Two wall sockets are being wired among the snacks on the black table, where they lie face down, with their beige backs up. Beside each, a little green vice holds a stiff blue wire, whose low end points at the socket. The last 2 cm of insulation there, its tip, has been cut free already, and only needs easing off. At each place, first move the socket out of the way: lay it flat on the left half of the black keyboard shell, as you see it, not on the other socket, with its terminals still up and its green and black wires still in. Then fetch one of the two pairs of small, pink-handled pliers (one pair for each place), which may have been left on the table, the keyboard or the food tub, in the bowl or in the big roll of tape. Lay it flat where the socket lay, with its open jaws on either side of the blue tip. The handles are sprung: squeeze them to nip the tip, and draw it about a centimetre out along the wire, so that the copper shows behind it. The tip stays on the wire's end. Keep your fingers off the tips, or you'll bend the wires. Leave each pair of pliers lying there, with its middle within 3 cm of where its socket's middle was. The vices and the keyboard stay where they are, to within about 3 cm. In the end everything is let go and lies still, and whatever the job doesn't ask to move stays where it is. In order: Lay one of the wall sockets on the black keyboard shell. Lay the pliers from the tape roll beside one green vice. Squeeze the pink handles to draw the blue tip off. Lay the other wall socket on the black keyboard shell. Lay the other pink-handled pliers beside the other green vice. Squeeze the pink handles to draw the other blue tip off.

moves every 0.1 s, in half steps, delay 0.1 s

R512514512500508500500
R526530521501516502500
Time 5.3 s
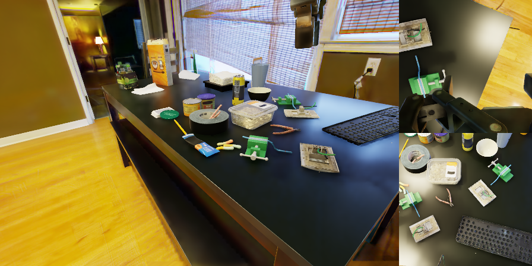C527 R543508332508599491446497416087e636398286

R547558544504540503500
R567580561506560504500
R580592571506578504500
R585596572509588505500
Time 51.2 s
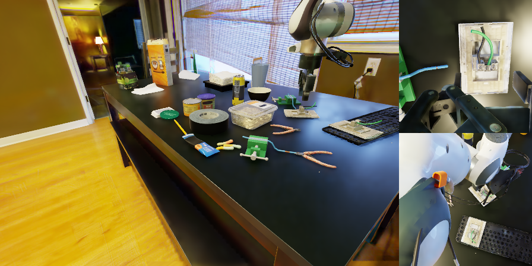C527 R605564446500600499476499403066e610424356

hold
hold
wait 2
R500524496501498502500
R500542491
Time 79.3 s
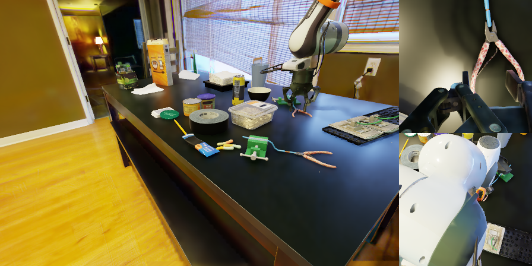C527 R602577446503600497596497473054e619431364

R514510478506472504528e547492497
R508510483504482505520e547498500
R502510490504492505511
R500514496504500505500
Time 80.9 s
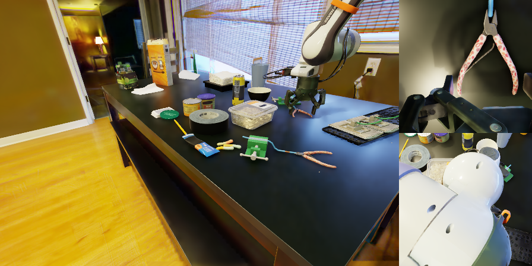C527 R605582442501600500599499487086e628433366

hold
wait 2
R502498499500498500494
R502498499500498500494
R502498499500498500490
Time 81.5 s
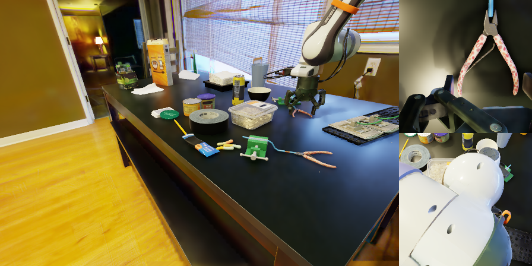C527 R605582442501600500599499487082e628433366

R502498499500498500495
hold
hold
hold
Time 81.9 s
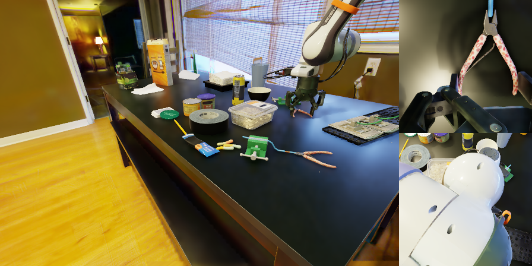C527 R605582442501600500599499487075e628433366

hold
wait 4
R500498500500500500481
R500498500500500500481
R500498500500500500483
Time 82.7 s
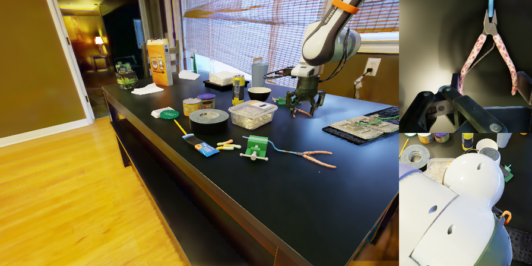C527 R605582442500600500599500488071e629433366

R500498500500500500486
R500498500500500500487
R500498500500500500487
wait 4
R500492500
R500486500
R499486498
R499488498e518494496
R498490496e518496496
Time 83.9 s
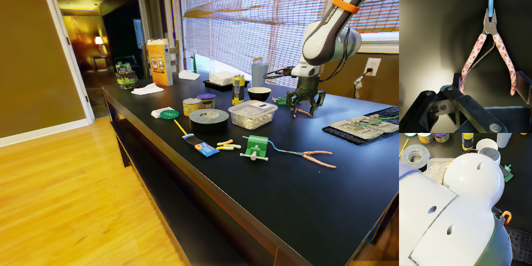C527 R605582442500600500599500488069e629433365

R499494494
R496496491
R493498490
R492498488499506498490
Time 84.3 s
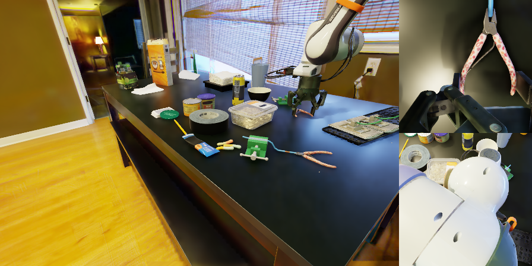C527 R606581441500600500600500490069e631432365

R493498490501506497490
R492498493
R493500494e509500500
R493500499e509502500
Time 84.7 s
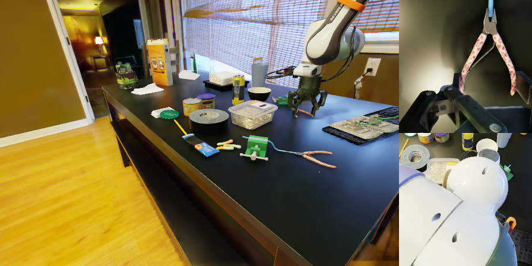C527 R605581440500600500599500490069e631432365

R494498501
R495498504
R497500504
R500500504
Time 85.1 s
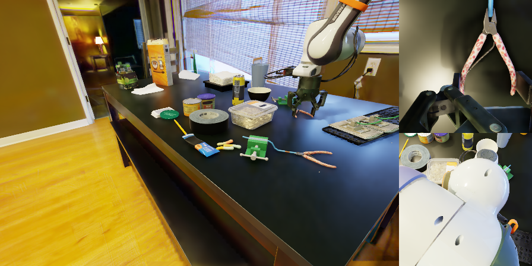C527 R605581439501600500599499489069e632431365

R500500504
R503500505
R503500505
R503500505
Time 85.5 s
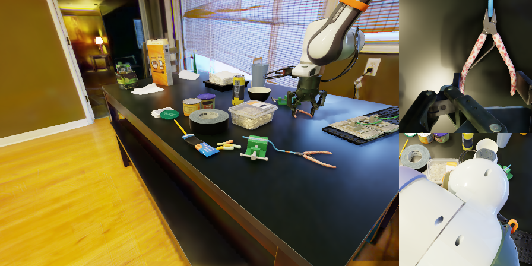C527 R604581440501600501599499488069e632431365

R502500504
R504502503
R504502503
R504502503
R502502504
R504502503
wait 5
R501502497
R501502497
R501502497
R500502496
R501502493
R501502493
R500502491
R500502491
R500502491
R500502491
R500502491
R500502491
R500502491
R500502491
R501502493
R499502494
hold
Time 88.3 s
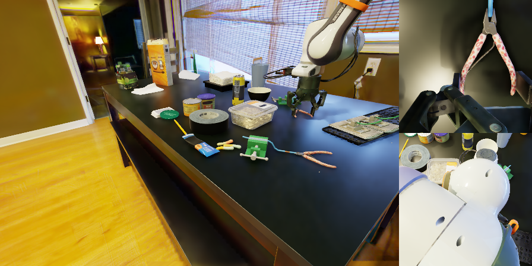C527 R605581440501600500599499488069e632432365

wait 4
R501498502
R500498504
R500498504
R501498506
R501498506
R501498506
R501498506
R501498506
R501498506
R501498506
R501498506
R501498506
R501498506
R500498504
R500498504
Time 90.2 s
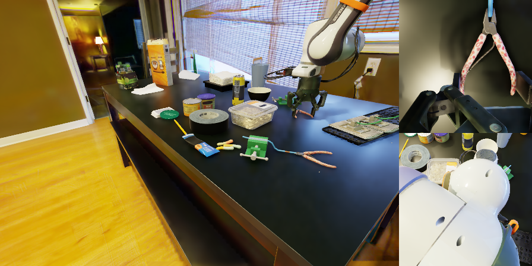C527 R605581439501600500599499487069e632432365

R497498504
R497498504
R497498504
R497498504
R496498502
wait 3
R498500501500500500518
R498500501498500501518
R497500499498500501518
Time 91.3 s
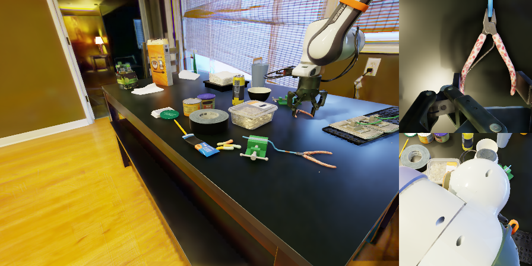C527 R605581440501600500599499487073e632432365

R498502496498500501510
R498504490
R497504488
R498504490
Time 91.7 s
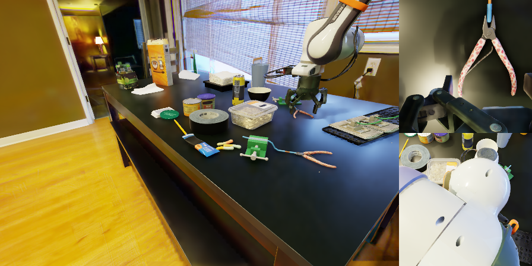C527 R605580441501600501599499487087e632432365

R496504491
R497504493
R497504495
R496502495
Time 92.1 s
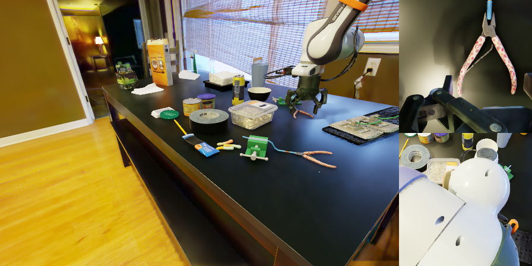C527 R605581440502600500599498487087e632432365

R496502497
R497498499
hold
R500468500
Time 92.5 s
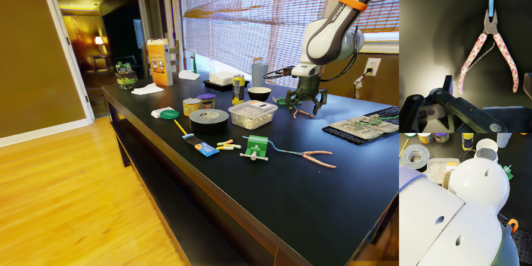C527 R605581440501600500599499487087e632431364

R501440502
R504392500
R508352498
R513346494
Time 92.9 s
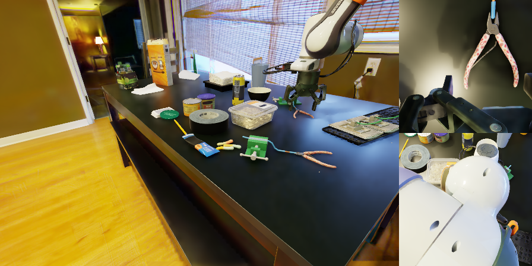C527 R603574441500600499599500486087e632428362

R516354488
R516404483e511444439
R515448484e513466463
R514482487
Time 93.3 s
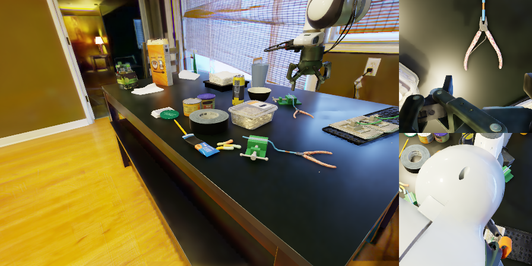C527 R603555441501600500599499486087e633418353

R514498491
R514498496
R511496499
R510494502
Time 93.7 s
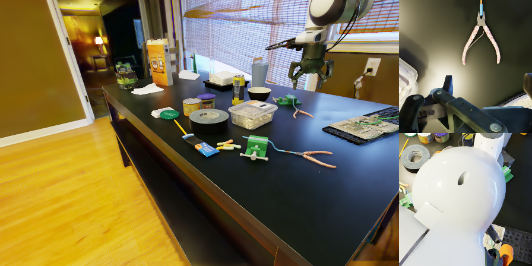C527 R604554440500600499599500486087e634417351

R508494503
R505496502
R503496501
hold
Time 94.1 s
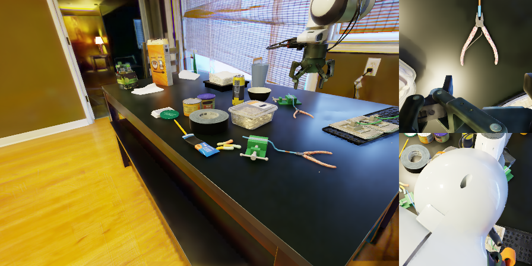C527 R604554440500600499599499487087e634417351

hold
hold
hold
hold
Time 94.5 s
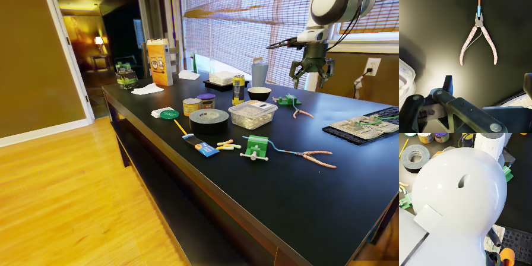C527 R605553440501600500599499488087e634416351

hold
hold
hold
hold
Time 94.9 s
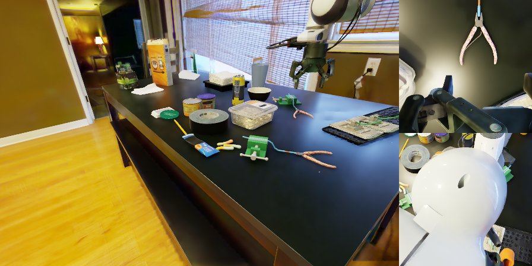C527 R605553440501600500599499488087e634416351

hold
hold
hold
hold
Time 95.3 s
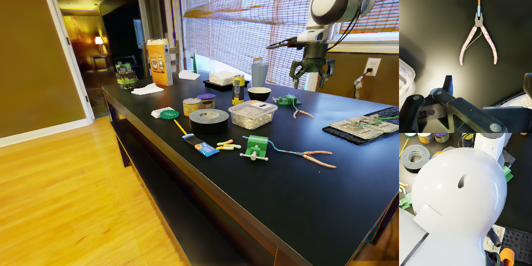C527 R605553440501600500599499488087e634416351

hold
hold
hold
